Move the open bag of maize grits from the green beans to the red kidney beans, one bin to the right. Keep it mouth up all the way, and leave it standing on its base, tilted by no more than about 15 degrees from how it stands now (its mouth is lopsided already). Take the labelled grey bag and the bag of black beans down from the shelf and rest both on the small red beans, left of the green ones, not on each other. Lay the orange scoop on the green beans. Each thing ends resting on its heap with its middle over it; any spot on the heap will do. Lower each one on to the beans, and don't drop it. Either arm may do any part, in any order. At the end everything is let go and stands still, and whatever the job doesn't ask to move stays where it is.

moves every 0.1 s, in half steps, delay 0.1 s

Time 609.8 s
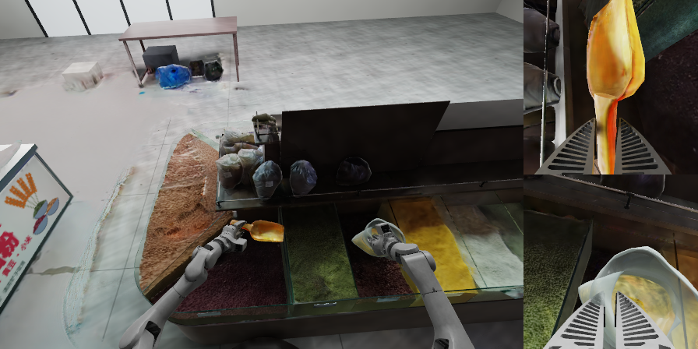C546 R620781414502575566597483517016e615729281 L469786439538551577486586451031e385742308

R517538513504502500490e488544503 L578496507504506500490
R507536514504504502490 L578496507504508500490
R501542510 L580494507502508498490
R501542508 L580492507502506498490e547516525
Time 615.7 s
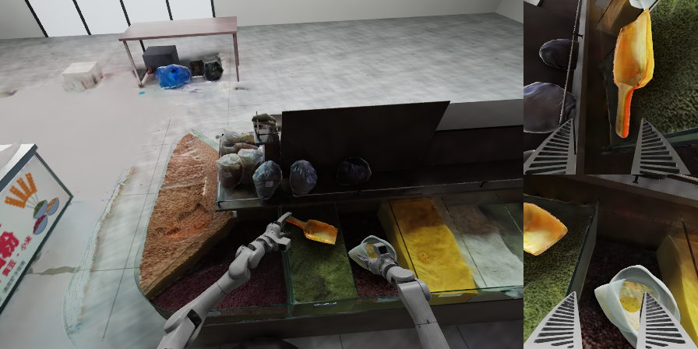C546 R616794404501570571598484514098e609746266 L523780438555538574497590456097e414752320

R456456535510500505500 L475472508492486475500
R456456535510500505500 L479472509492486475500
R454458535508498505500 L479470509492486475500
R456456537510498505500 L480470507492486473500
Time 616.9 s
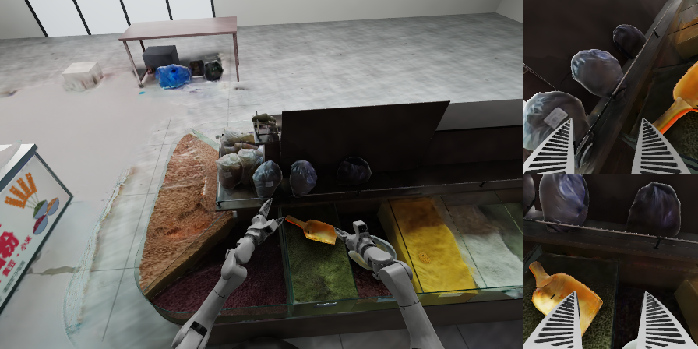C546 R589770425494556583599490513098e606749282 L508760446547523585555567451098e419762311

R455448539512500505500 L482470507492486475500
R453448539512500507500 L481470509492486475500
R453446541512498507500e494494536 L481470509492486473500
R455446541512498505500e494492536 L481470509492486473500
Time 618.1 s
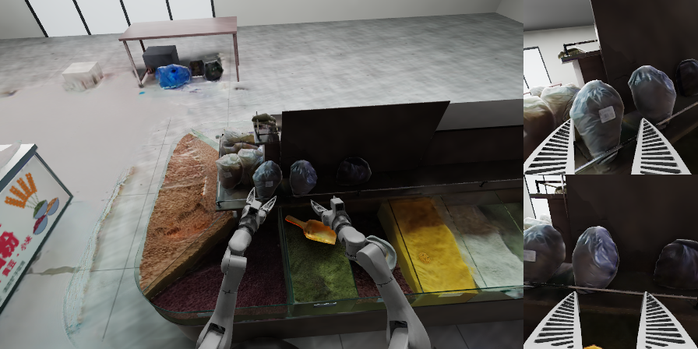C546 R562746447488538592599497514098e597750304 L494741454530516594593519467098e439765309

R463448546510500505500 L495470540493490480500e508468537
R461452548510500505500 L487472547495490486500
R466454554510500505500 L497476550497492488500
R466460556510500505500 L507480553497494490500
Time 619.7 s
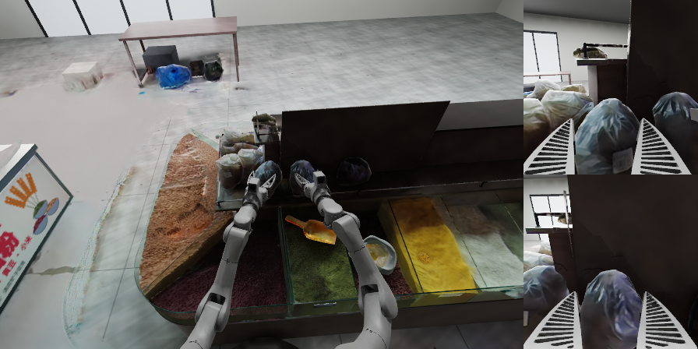C546 R546731477486529595599501514098e579743328 L495733477524516596597500476098e438747327

R497496512 Le475490508
R497498512 L488500503
R497498512
R497498508
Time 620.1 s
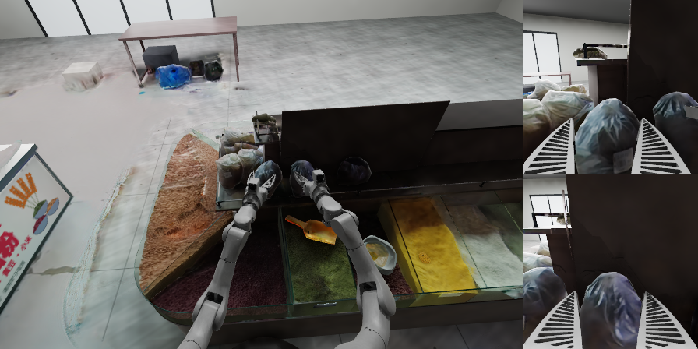C546 R546731479486528595599501514098e578742329 L495733477524516596597501476098e436746328

R498498504
Re492508499
hold
R498506498
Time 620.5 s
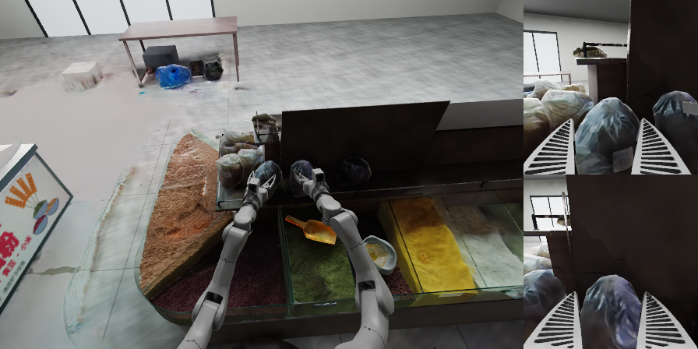C546 R545730480486528595599501514098e577742330 L495734477524517596597501476098e435746328

R502506498
R502504500
hold
hold
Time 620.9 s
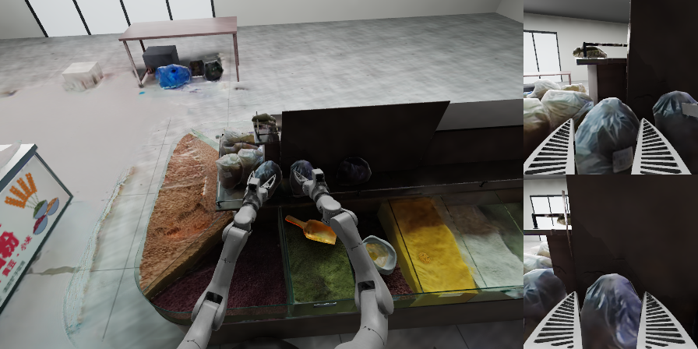C546 R545731480486528595599501515098e576742330 L495734477524517596597501476098e435746328

hold
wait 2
R496508524 L508504525
R493514546 L515508549
R488510561 L520512563
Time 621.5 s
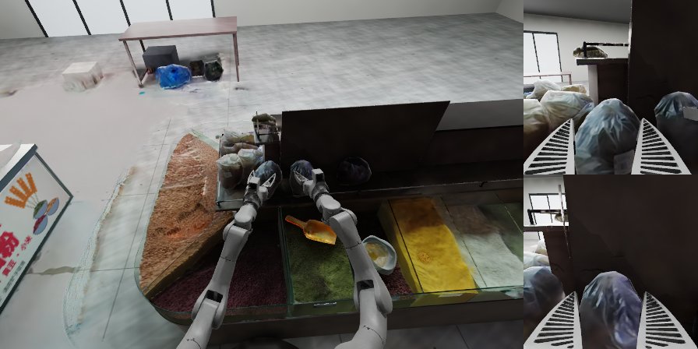C546 R546734483486529595599500514098e575742331 L495734480523516596597501476098e436743329

R488504567 L522508568
R488502565 L518504563
R486498559 L518500557e523372542
R490490535504500502460 L514496533498500500460e514408527
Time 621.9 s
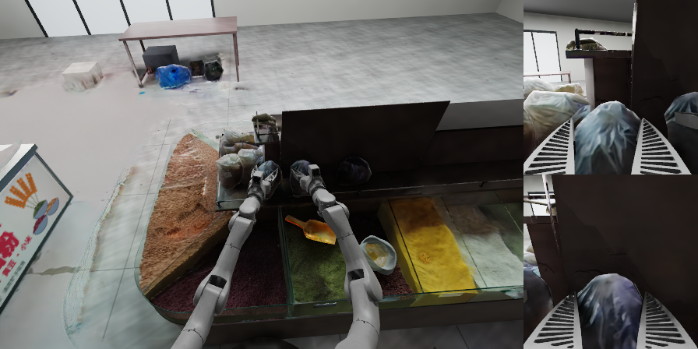C546 R544738495486530595599501514098e568738336 L500738492524517596597500475098e439729336

R493486514504500502460 L487486517500496502460
R496488504504500500460 L500492502500500500460
R500490502502500498460 L500504500500500502460
R500490502502500498460 L500504500500500500460
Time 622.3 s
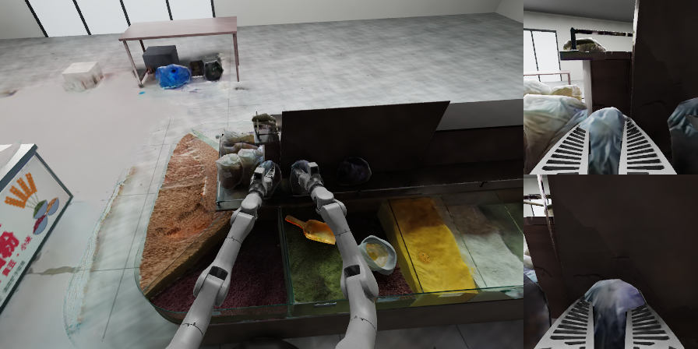C546 R543738498486529595599501514050e565736338 L500736496523517596597500476046e441719339

R498492502502500500460 L500504500500500500460
R500492502502500500460 L498504500500500500460
R500492502502500500460 L498502500500500500460
R500472502 L500482500
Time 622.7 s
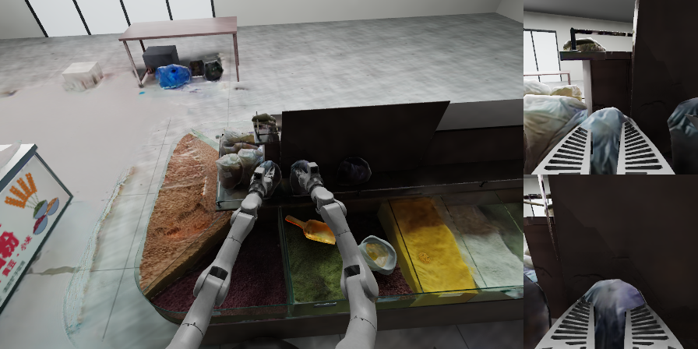C546 R543738498486528595599501515048e565735339 L500736496524517596597500476043e441718339

R500450502 L500460500
R500414502 L500420500
R498386500 L500378502
R500412500 L504396504506500498490
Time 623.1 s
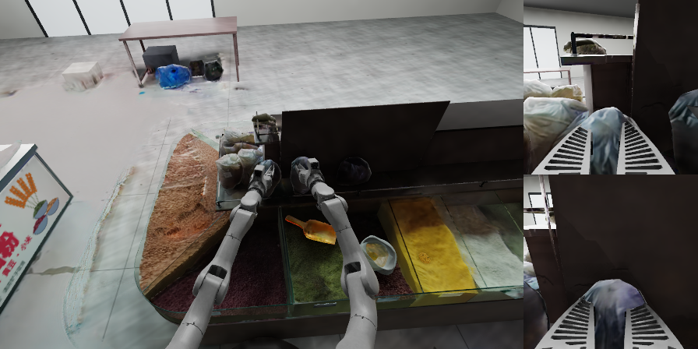C546 R543729498486529595599500514048e565732340 L500731495523520595597501476043e440717339

R498454502 L504442502
R498490500e490500503 L504478500
R498492500 L504482500
R496498500 L504480500
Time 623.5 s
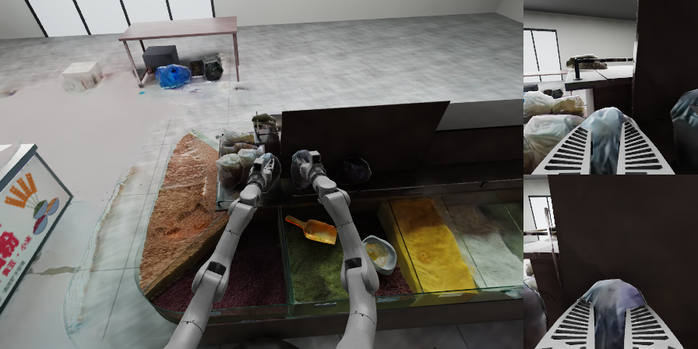C546 R544721498487528595599500514048e564727342 L499723496523519596597501477043e440713340

R492502497 L504480500
L504482500
L502488500
L502490500
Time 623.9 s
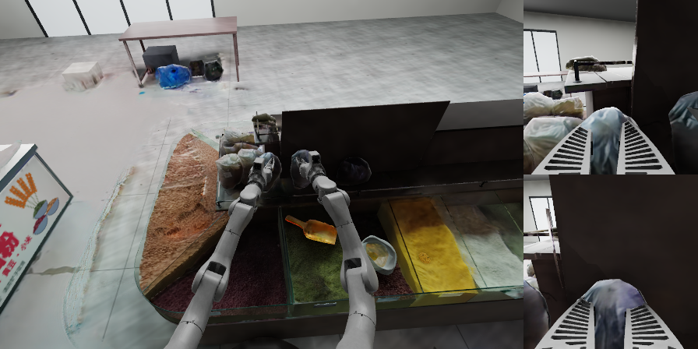C546 R543721498486528595599501514048e564728342 L500722495523518596597501476042e440713340

L500494500
hold
hold
hold
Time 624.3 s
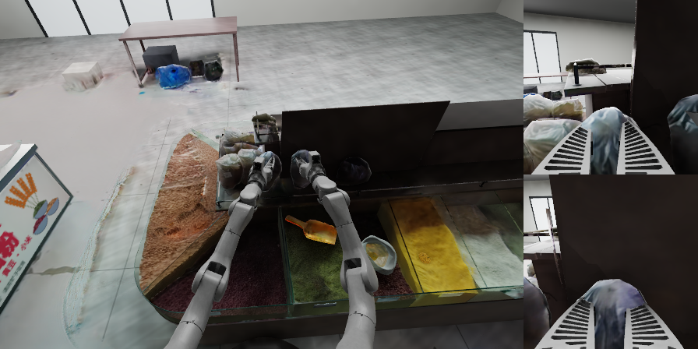C546 R543721498486528595599501514048e564728342 L500721495523517596597501476042e440714340

hold
R496500476 L496502476
R491500451 L489502451
R488506435 L486512435
R488514431 L482524431
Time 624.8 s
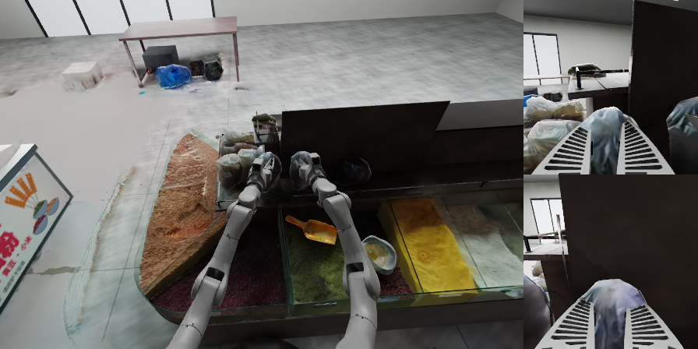C546 R542719492486527595599501515048e566732340 L499718489523516596597500476042e437723338

R488514429 L484522431
R486514429 L484518431e470562472
R486514431 L484518429e472556472
R486514431 L478514430
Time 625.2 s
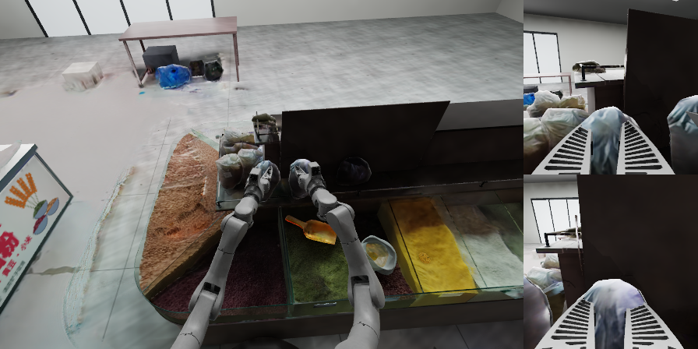C546 R539720478486527595599501514048e570740334 L497720476524517596597500476042e433738332

R486512429 L478514432
R484512429 L482514431
R482514431 L480514431
R480514431 L480514433
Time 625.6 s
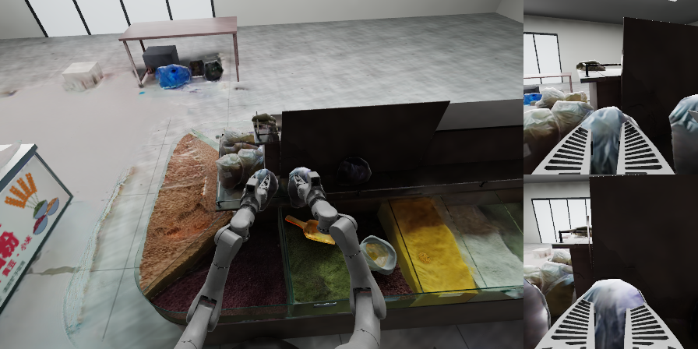C546 R537720464486527595599501514048e571747329 L493720462524516596597501476042e430748326

R478518432 L478518432
R474520432e512526473 L476522432
R468528436496496498490e516522471 L470528436496498502490
R472526442 L468532440e478536465
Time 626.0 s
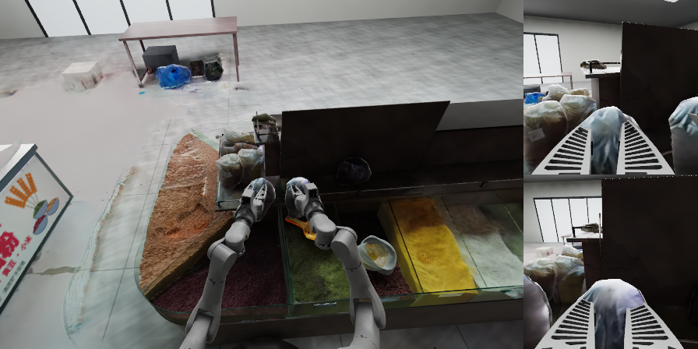C546 R532722451485528595599501515048e571753324 L489721448523517596597501476042e428756319

R467534448496498498490 L463538446496498500490e472534462
R461540451496496500490e512520473 L457544451496496502490
R455546459494494500490e518516473 L451552459494494502490
R456548465494494500490 L454554461494496502490
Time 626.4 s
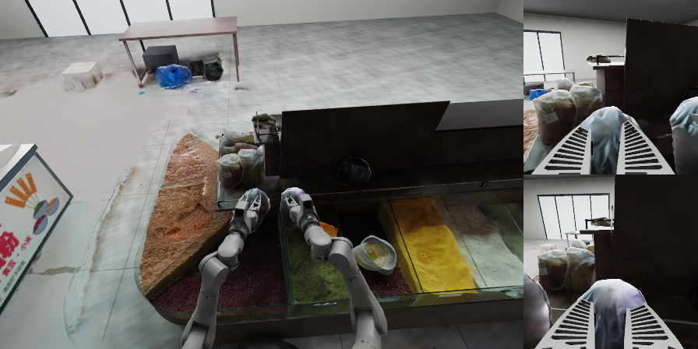C546 R525728440483530594598501518048e572758319 L482727438522518596598500478042e424763312

R456550473496496498490 L452558469494496502490
R449554479494494498490 L452560475494496502490
R449554483494494500490e497514484 L453562479494496502490e455518457
R453550487496496500490e497514484 L453558481494496502490e451512459
